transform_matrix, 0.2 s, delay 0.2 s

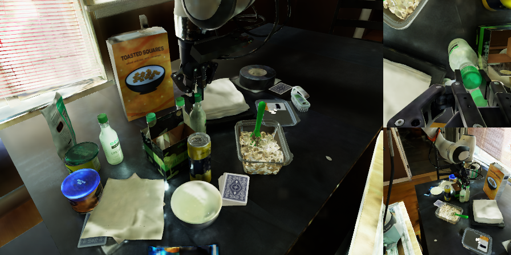R 558 13 184, 1 0 -100, 31 95 0, 25. Camera 206 496 533, 49 -63 -60, -81 -58 -5
matrix: -0.951 0.308 0.013 0.558 0.308 0.951 -0.005 0.013 -0.014 -0.001 -1.000 0.184; gripper: 0.025

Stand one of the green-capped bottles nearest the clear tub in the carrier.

matrix: -0.951 0.308 -0.001 0.555 0.308 0.951 0.003 0.016 0.002 0.002 -1.000 0.326; gripper: 0.000
